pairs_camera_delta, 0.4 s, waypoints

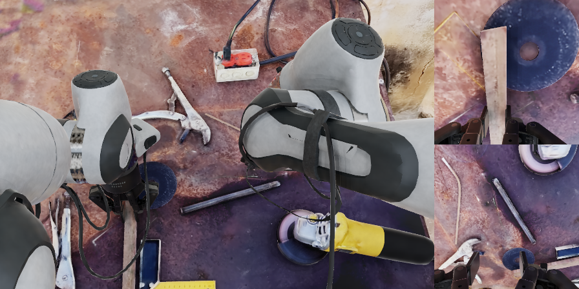R 60 2 878, -30 38 88, -23 86 -45, 56. L -177 146 985, 3 71 71, 100 -5 1, 24. Camera 968, 0 -46 -89

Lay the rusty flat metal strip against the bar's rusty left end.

R: position x=+0 y=+0 z=+0 grip=+1 | L: position x=-1 y=+0 z=+7 rotation rx=+0.2 ry=-0.3 rz=+1.3 grip=-23
